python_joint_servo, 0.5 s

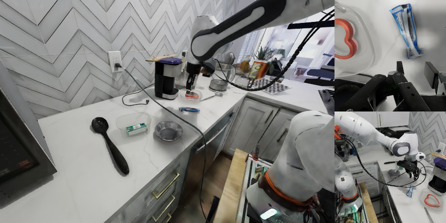R joints 5 -12 -24 -130 -12 129 -29, 489 -198 139, 11 -14 -98, -28 95 -17, 36. Camera 209 431 408, 47 -70 -53, -81 -59 6
arm.servo_j([0.089, -0.204, -0.422, -2.272, -0.210, 2.244, -0.511])
arm.gripper.move(0.036)

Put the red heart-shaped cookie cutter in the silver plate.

arm.servo_j([-0.060, 0.225, -0.577, -1.902, 0.303, 2.167, -1.164])
